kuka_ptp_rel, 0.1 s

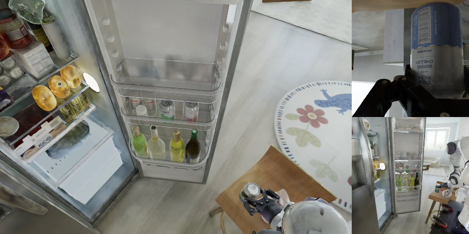R joints -44 46 -21 -120 125 115 -158, 397 -492 746, 87 -18 -45, 21 98 1, 67. Camera 299 -35 1710, 50 -35 -79, -58 -82 0

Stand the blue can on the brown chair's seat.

PTP_REL {A1 0.47, A2 2.54, A3 -0.47, A4 1.38, A5 0.89, A6 -1.32, A7 -0.16}
GRIP(26.6)
